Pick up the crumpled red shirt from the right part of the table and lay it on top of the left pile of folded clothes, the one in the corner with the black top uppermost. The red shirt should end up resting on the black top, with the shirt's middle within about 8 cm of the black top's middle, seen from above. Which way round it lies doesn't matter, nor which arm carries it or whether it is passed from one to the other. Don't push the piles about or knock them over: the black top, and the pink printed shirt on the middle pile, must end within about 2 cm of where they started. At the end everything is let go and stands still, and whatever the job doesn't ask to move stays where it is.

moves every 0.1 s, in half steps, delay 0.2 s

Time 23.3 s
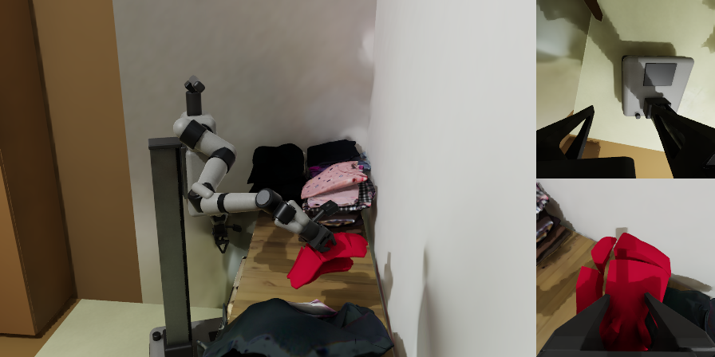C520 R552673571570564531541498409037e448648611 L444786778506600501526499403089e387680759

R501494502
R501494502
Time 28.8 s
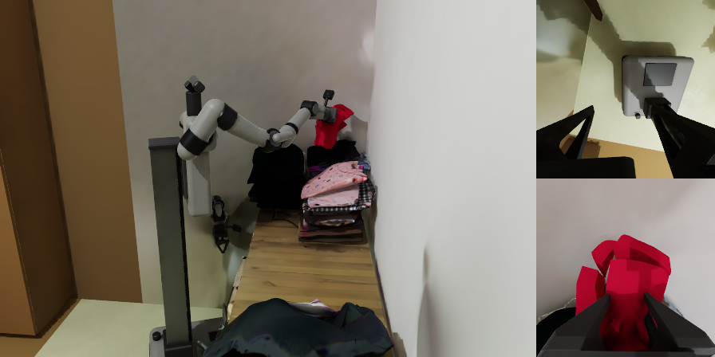C520 R579628805551535579584501446037e503624701 L444786778506600501526499404089e386680759

R497552505489506503490
R497546503491506504490
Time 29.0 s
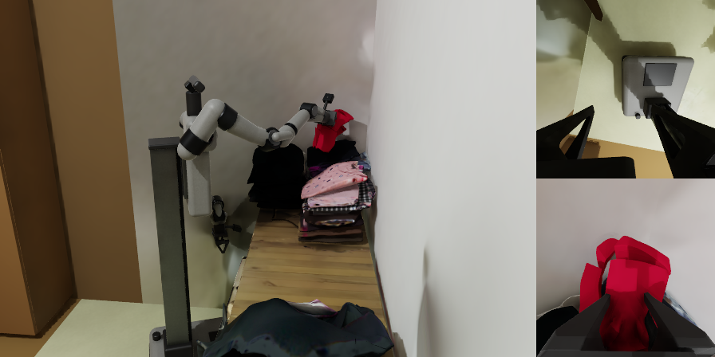C520 R579631806552537577583500444037e502624703 L444786778506600501526499404089e386680759

R497538503491504502490e490512514
R495530505494502500490e493512513
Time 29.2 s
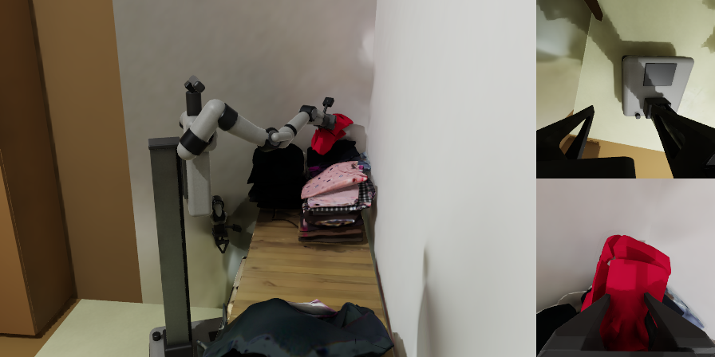C520 R579636806553540575582500442037e502625704 L444786778506600501526499404089e386680759

R495526505495502503490
R497514503
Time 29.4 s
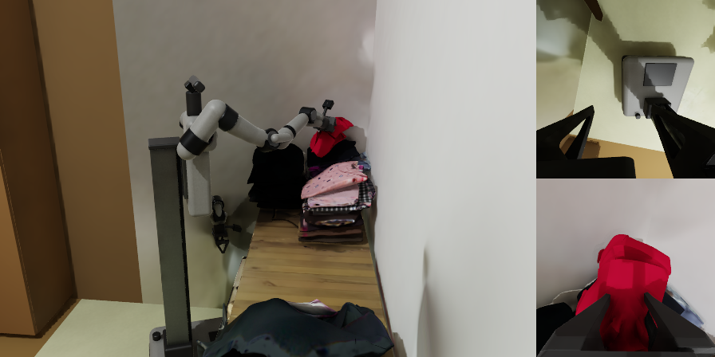C520 R579639806554542573581498441037e501626705 L444786778506600501526499404089e386680759

R497510503
R498506499
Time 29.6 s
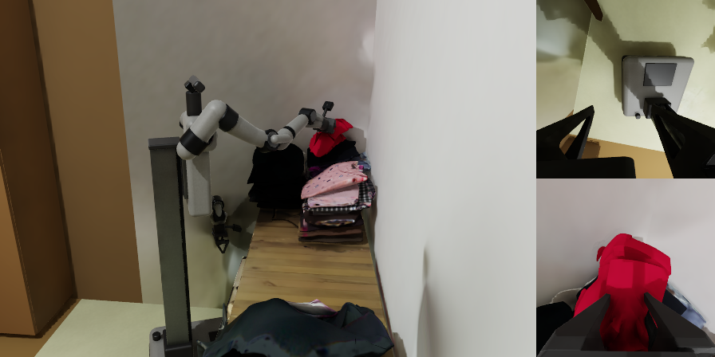C520 R579640806553542573581499441036e501626705 L444786778506600501526499404089e386680759

R498504499
hold
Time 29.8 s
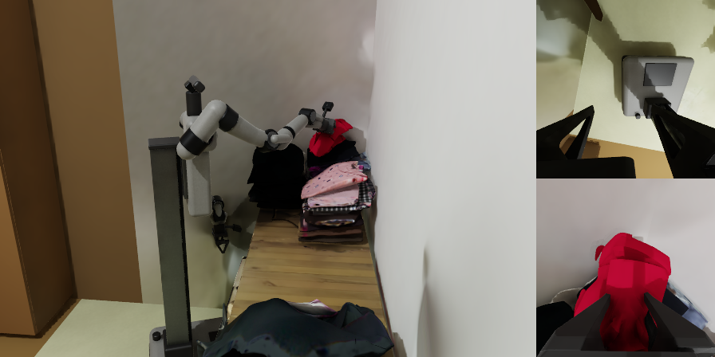C520 R579640806553543573581499441036e501626705 L444786778506600501526499404089e386680759

hold
R500502500500500500540
R500502500500500500540
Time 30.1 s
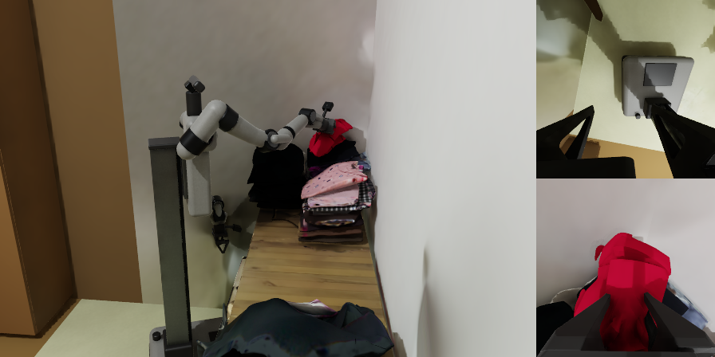C520 R579640806554543573581499441036e501626705 L444786778506600501526499404089e386680759

R500502500500500500540
R500498500500500500529
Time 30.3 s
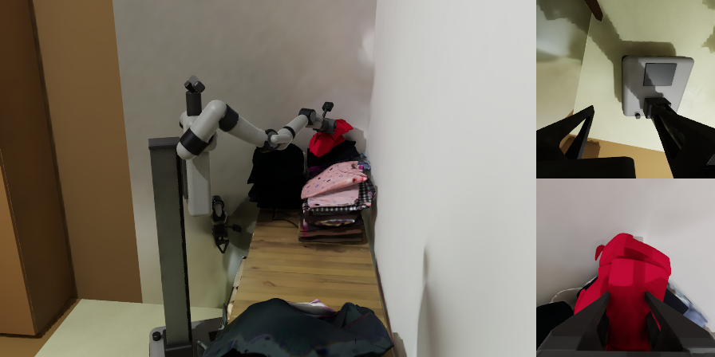C520 R579641806554543573581499441061e501626705 L444786778506600501526499404089e386680759

R499498502500500500514
R499498502500500500506
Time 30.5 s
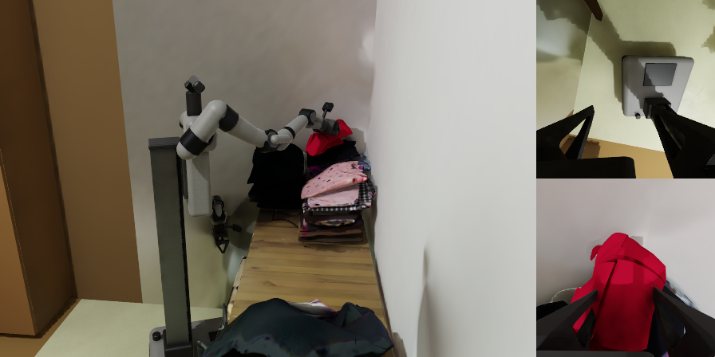C520 R579641806553543573581499441083e501626705 L444786778506600501526499404089e386680759

R500496500
R500494500
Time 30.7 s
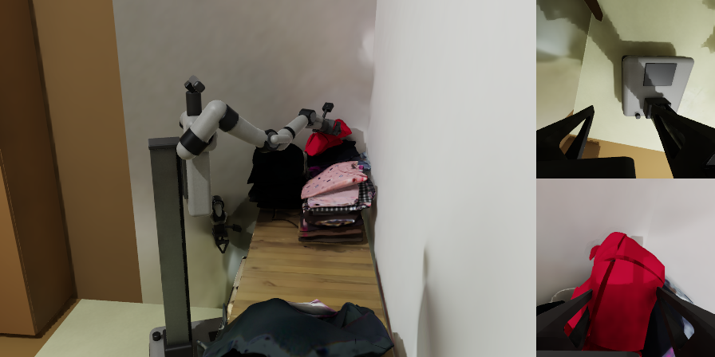C520 R579642806553543573581499441088e501626705 L444786778506600501526499404089e386680759

R500494500
R490478489502500499500
